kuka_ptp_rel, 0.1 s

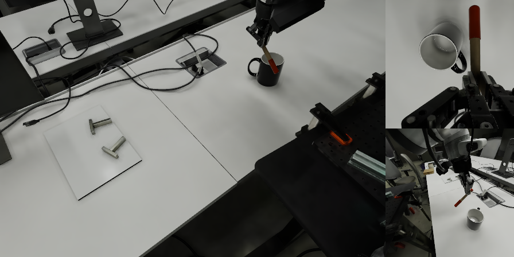R joints -34 33 27 -133 -79 157 66, 511 -26 198, 18 -18 -97, 5 98 -17, 11. Camera 19 502 634, 56 -30 -78, -51 -86 -4

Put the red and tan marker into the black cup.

PTP_REL {A1 -0.71, A2 0.11, A3 -1.15, A4 1.16, A5 -7.95, A6 1.19, A7 10.78}
GRIP(0.3)
